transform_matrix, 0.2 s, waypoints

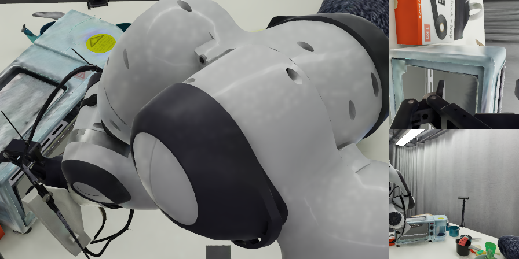R 428 453 187, 34 85 -40, 17 37 91, 88. Camera -122 144 955, 65 -1 -76, -2 -100 0
matrix: -0.926 0.169 0.337 0.428 0.376 0.367 0.851 0.453 0.020 0.915 -0.403 0.187; gripper: 0.088

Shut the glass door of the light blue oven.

matrix: -0.922 0.195 0.335 0.433 0.385 0.359 0.850 0.467 0.045 0.913 -0.406 0.187
